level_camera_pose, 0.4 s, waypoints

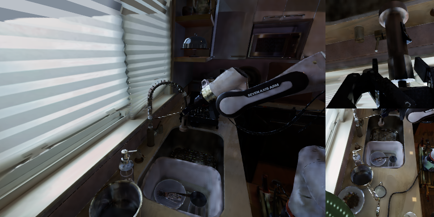R 124 318 731, -54 71 44, -63 0 -78, 61. Camera 836, 0 37 93, 100 0 0
R531580433446571544437500422061

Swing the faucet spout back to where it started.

R541576424445571545436500423080
